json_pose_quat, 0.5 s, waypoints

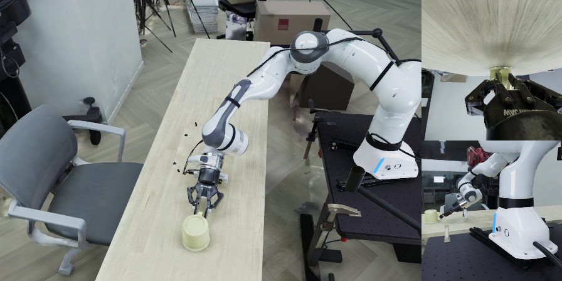R 627 270 40, 12 86 -50, -99 13 0, 35. Camera 514 967 1008, 8 -75 -66, -99 -11 0
{"arm": {"position": [0.627, 0.270, 0.040], "rotation": [0.378, -0.569, 0.652, 0.329], "gripper": 0.035}}

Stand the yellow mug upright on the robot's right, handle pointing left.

{"arm": {"position": [0.628, 0.269, 0.040], "rotation": [0.376, -0.568, 0.653, 0.330], "gripper": 0.000}}
